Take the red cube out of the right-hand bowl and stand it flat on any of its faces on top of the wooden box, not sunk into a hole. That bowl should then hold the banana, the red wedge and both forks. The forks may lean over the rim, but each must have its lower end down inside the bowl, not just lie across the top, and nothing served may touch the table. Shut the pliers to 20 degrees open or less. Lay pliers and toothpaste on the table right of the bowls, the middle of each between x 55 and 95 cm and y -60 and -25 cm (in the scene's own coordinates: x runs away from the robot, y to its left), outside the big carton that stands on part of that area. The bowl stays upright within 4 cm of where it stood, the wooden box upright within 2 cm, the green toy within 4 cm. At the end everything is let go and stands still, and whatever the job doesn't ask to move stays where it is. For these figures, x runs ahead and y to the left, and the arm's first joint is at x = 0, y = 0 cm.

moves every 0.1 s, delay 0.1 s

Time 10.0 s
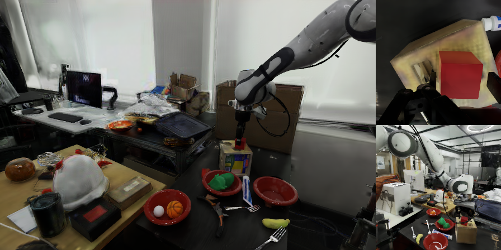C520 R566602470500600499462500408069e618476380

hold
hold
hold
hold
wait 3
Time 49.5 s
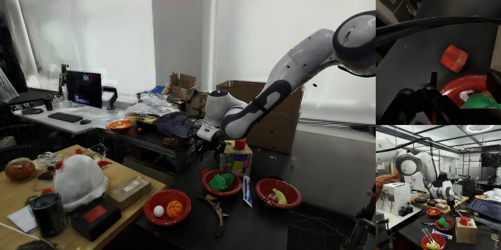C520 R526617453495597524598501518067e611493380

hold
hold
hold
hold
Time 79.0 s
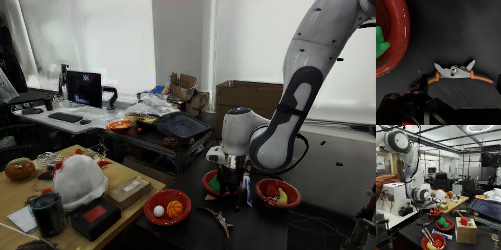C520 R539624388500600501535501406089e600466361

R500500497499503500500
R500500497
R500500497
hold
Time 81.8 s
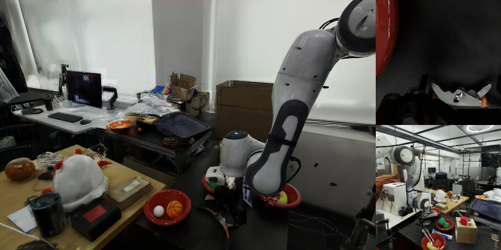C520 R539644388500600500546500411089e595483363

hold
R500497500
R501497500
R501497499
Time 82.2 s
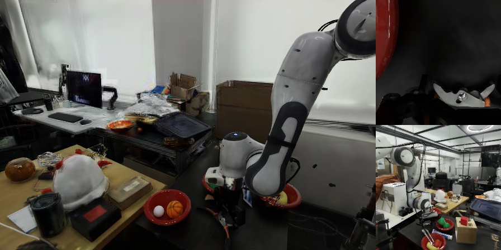C520 R538644388500600500545500411089e595484364

R501497499
R501497499
R501497498
R501497498
R501497498
R501498498
R501498498
R502498499
R502498499
R502498499
R501499499
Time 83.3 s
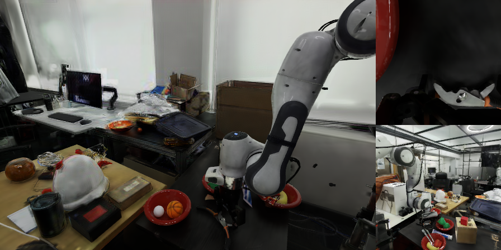C520 R538644388500600500545500411089e595484364

hold
hold
hold
hold
R501500500500500500489
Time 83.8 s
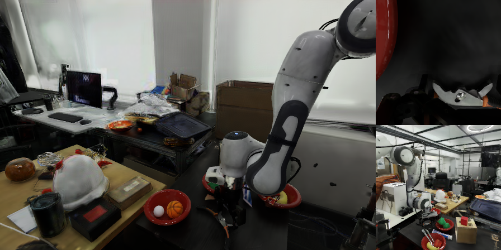C520 R538644388500600500545500411089e595483364

R501499500500500500489
R501498500500500500484
R500497500500500500493
R500496500500500500486
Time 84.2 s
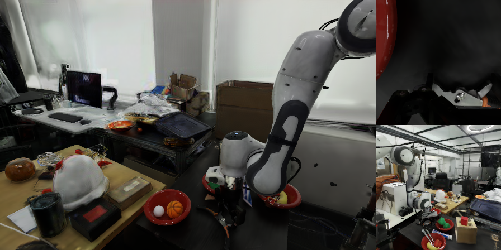C520 R539643388500600500545500411070e595483364

R500496499500500500492
R500497499500500500485
R499497499500500500492
R499498499500500500486
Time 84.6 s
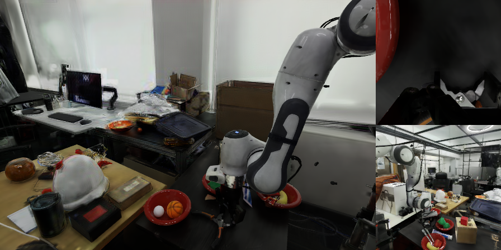C520 R539642388500600500545500411053e595482364

R499498499500500500493
R500498499500500500483
R500496499500500500489
R500498499500500500478
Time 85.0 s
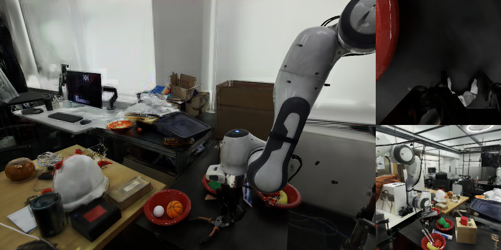C520 R539642388500600500545500411035e595481364

R500498500500500500487
R499498500500500500488
hold
hold
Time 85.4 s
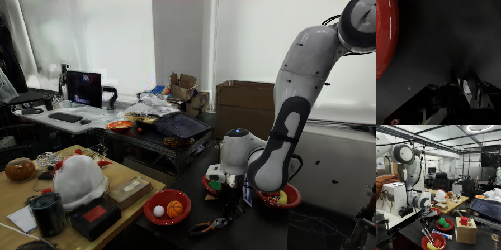C520 R539641388500600500545500411022e596481364

hold
hold
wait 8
R500501499500500500540
R501501499500500500540
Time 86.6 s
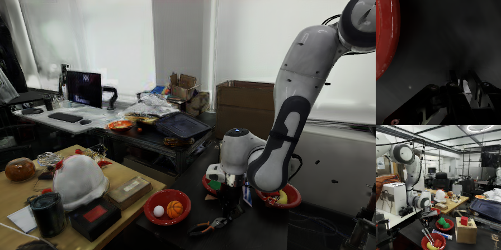C520 R539641388500600500545500411025e596481364

R501501500500500500539
R502501501500500500530
R502501501500500500521
R502501501500500500512
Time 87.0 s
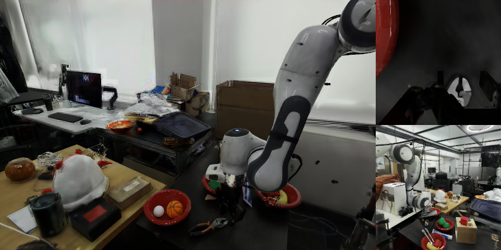C520 R539641388500600500545500411061e596481364

hold
hold
hold
hold
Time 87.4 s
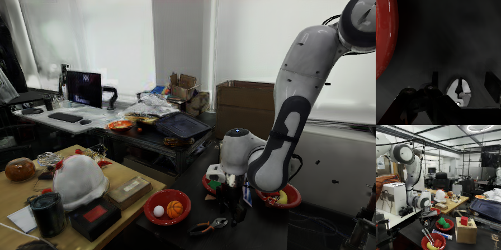C520 R539641388500600500545500411064e595481363

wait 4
R494499498
R489498496500501500500
R474497489
R460496484500503500500
R453499482500504499500
R453502481500504498500
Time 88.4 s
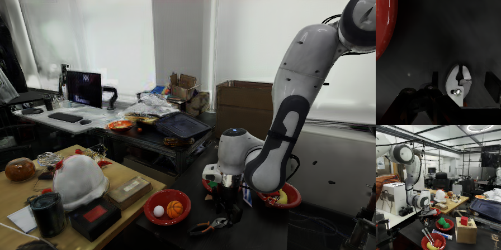C520 R532639384498600500545501411064e594481361

R458508483500504498494
R463512486499504498494
R471514490499503499494
R477514493499503499500
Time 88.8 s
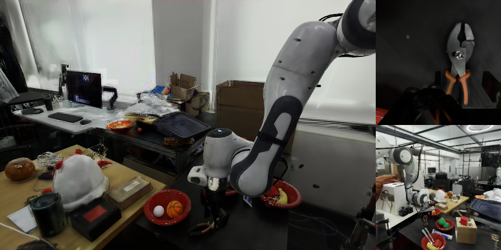C520 R521638379499600501544501410058e590483357

R485513496499503499500
R490511498499503498500
R493509498499503498500
R494508498499503499500
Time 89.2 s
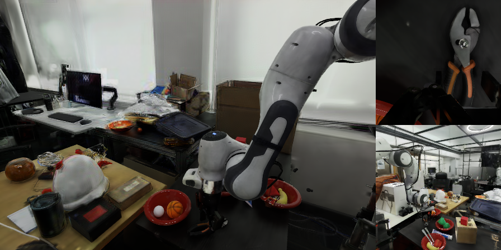C520 R519640379499600501544501410056e589486356

R494507497498503499500
R494507497498503499500
R495506497499503499500
R496505498
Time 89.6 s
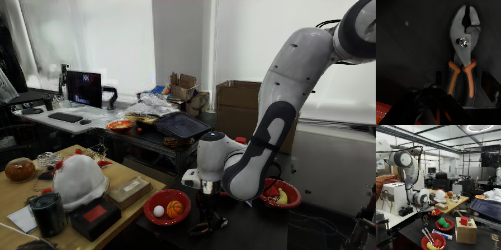C520 R518641378499600500542500409056e588487356

R498503499
hold
R501500503
R502499503
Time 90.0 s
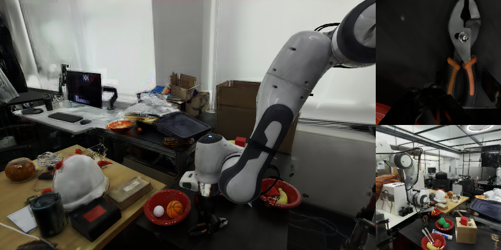C520 R517642378500600499542500409056e588488356

R502499502
R502499501
hold
hold
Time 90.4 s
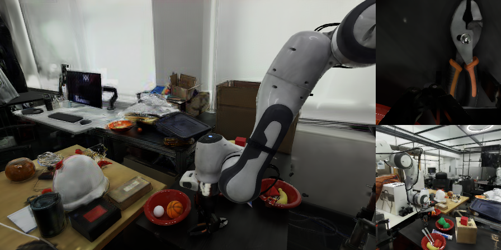C520 R517642378500600500541500409056e588488356

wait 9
R501498500500499500494
R501497500500499500494
R500497500500499500460
R500497500500499500460
R500497500500499500460
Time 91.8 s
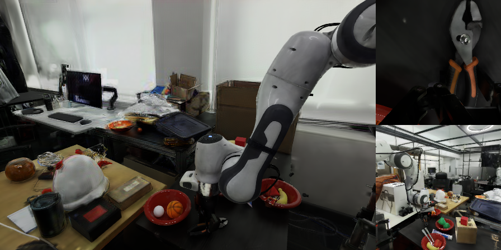C520 R517642378500600500541500409037e588488356

R501498500500499500463
R501498499500500500467
R501498500500500500467
R501498500500500500467
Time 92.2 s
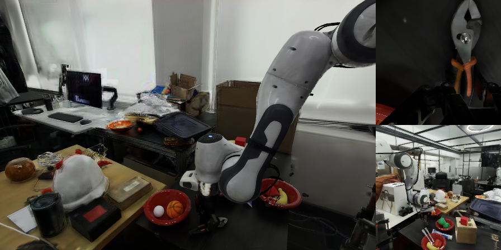C520 R517642378500600500542500409033e588488356

hold
R500498500
R499498501
R499499501
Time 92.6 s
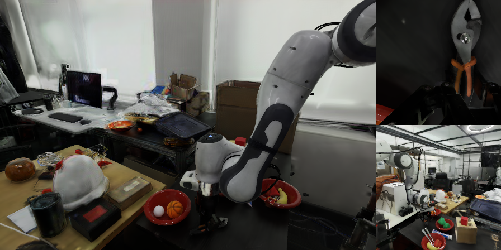C520 R518641378500600500542500409033e588488356

hold
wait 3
R500493500
R500487500
R501469500
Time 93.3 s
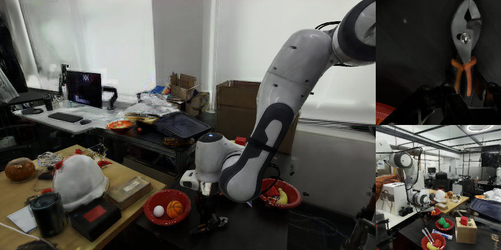C520 R517640378500600500542500409033e588486355

R504454500
R509433500
R515418500
R534425513499498499490
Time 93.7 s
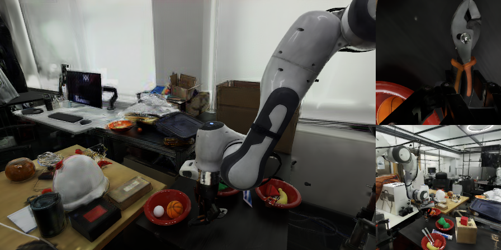C520 R517626380498600502542502409033e592475355

R552438526499496499490
R568463540499493499490
R576483548499492500490
R575494552500490501490
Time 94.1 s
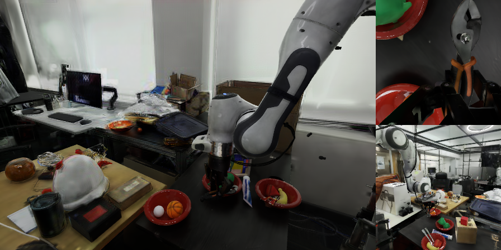C520 R533611392501600502544502410033e602461358

R569499553501489503490
R564499553501489504490
R561497554502489504490
R559496556502489504490
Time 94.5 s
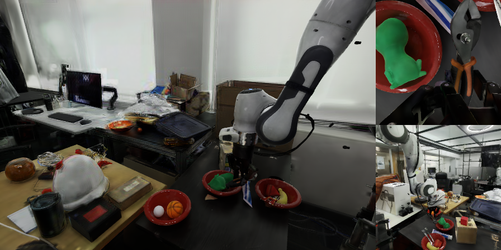C520 R556612409500600502550502414033e614457367

R558495557502488504490
R557496558503488504490
R556496558503488505490
R556497559503489505490
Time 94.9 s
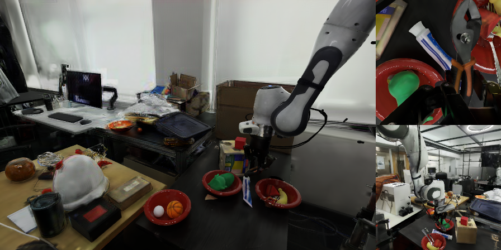C520 R577611427499600504557504418033e627456374

R556497560503489505490
R554499564503488505490
R551501568503488505490
R544506575503488505490
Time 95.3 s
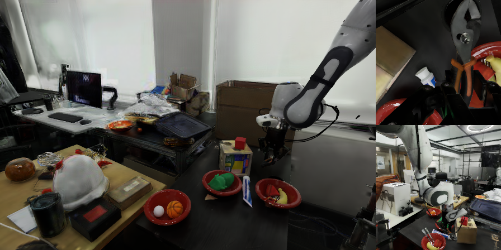C520 R598609443496600506564507423033e641458379

R539511580502488504490
R524517588502488504490
R510522595502489504490
R494529598502489505490
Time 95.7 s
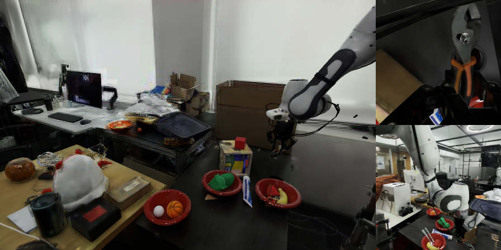C520 R612609465494600508571509430033e651466385

R483536599501490505490
R480552581501492505490
R483566563500495505490
R488570541500498504490
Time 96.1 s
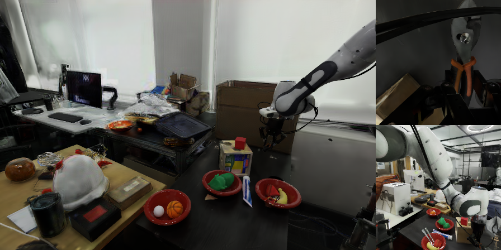C520 R609617486492599508577511437033e652485392

R491567527500499504490
R494555519501500503490
R497544516
R498532515
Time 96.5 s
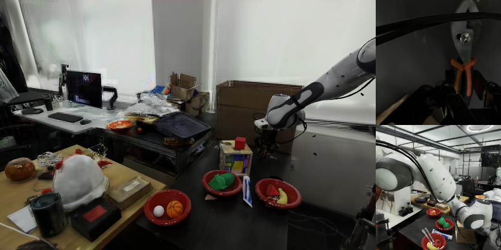C520 R607634490491599507577512437033e649503394

R499525513
R500518512
R500513510
R501510508500499502521
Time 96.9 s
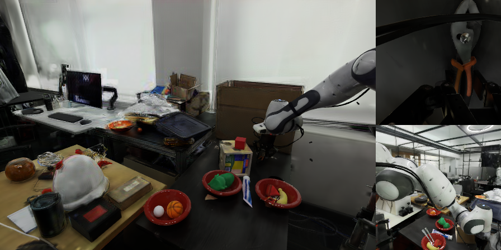C520 R606638491491599508577512437033e648510393

R501508507500499502521
R501507506499500502521
R500506506500500502514
R500504506501500502505
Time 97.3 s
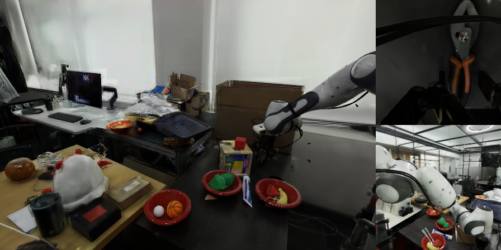C520 R607640491490599507577512437054e647512393

R500501506
R500498505
R500496504
R500496502
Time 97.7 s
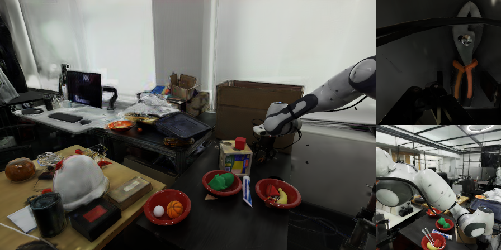C520 R606641493489599508577514438054e647515392

R501498500
hold
R501500498
R501500498
R501500498
R501500498
R501500498
R500500498
R500499498
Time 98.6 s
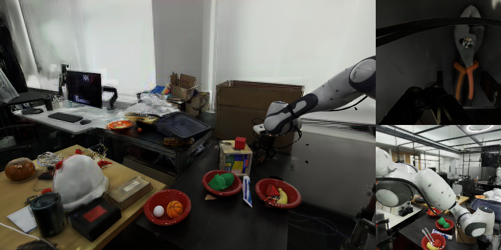C520 R607641493489599508577514437054e647515392

hold
hold
R500498500
R500498500
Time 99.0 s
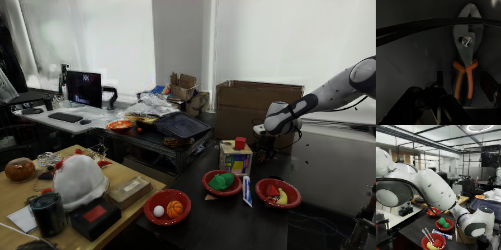C520 R607641493488599508577514437054e647515392

R500498500
R500498500
R500498501
hold
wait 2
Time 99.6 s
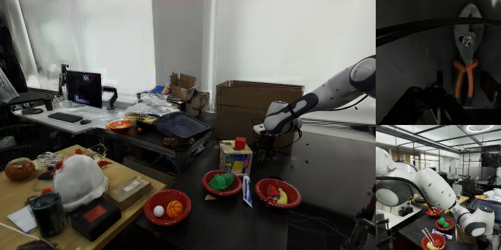C520 R606640493488599508577514438054e647514393

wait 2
R501494500
R502488499
R504469497
R506452495
R506442485499505499500
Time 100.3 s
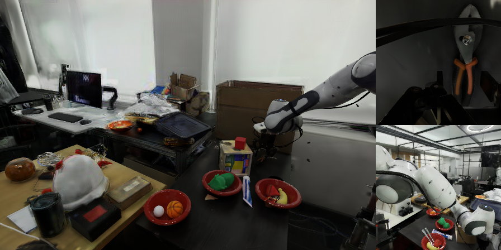C520 R607635493488599509577515438054e649507393

R505438474498510498500
R501450463497525498500
R499464456496537497500
R498478450495546496500
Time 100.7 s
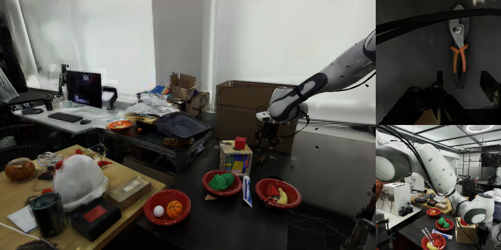C520 R607619488489599509565514425054e650490393

R497486448495551496500
R494489449496553496500
R493488450496553497500
R491487453497553498495
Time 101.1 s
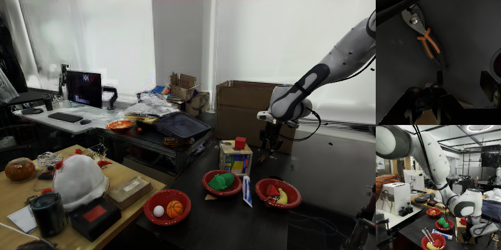C520 R606618473497600506521507402054e643476389

R490487455497553498495
R487488458497553499495
R483489460497553500500
R477490464498553500500
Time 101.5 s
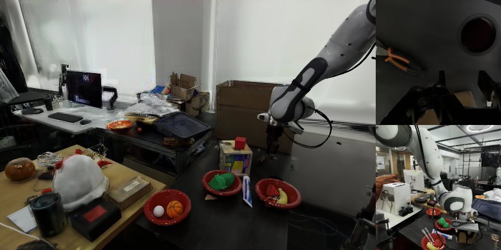C520 R603616459500600502468501405047e635468384

R473492467498553501500
R468494471498553501500
R464495474498552502500
R460496478499552502500
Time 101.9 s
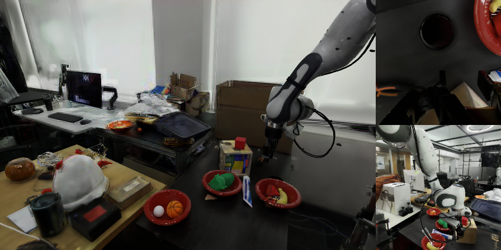C520 R595615449498600498424497435047e627464379

R457498481500552502500
R455499482500552502500
R454499483500551503500
R457499485501546503500
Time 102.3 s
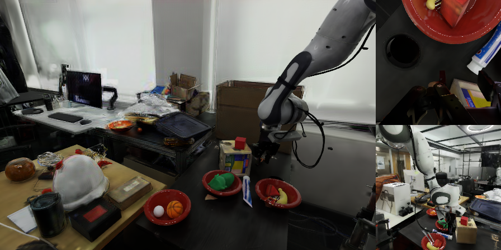C520 R584615442494600498402494483047e619463374

R462500488501541503500
R471500493501531502500
R478500496501522501500
R485500500501513500500
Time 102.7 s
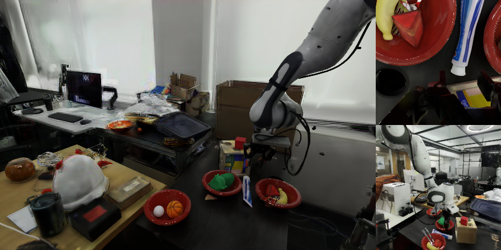C520 R576615437492600501402492518047e613463370

R489500503501507500500
R490500504501504500500
R490500504
R489500503
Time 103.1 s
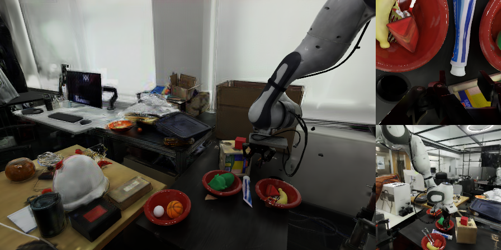C520 R576615437492600502403492523047e612462369

R488500502
R489500502
R491500503
R495501504
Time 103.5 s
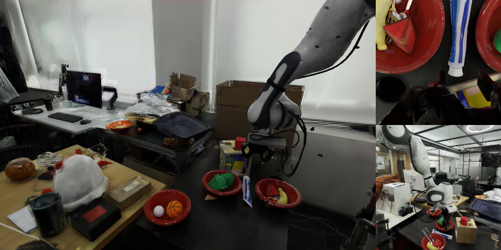C520 R574614437492600502403492524047e611462368

R498502504
R501503503
R501504502
R501504500
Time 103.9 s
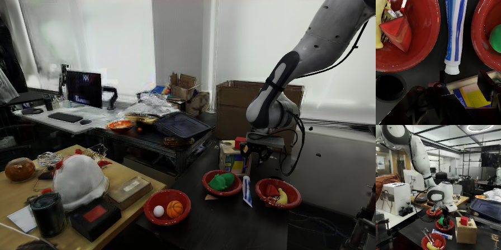C520 R573614438492600503403491524047e610463368

R500503499
hold
hold
hold
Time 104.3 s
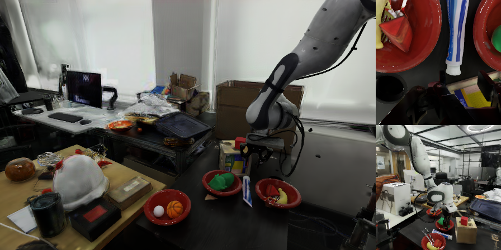C520 R573615438492600503403492524047e610464369

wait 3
R500505502499500501500
R500511504498499502500
R501525511496498504500
R502538516494497505500
R501545517494496505500
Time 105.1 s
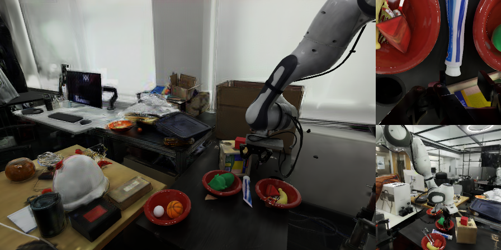C520 R574619439490599500404490525047e612468372

R499548515496497504500
R494546510498497503500
R490543504499497502500
R489535502
